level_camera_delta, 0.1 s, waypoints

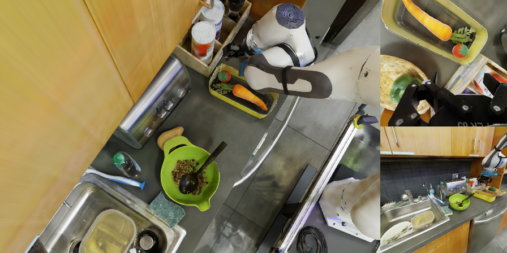R 165 1053 489, -19 97 13, -98 -19 -1, 87. Camera 1194, 0 97 24, 100 0 0

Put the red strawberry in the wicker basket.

R485514473495532501500
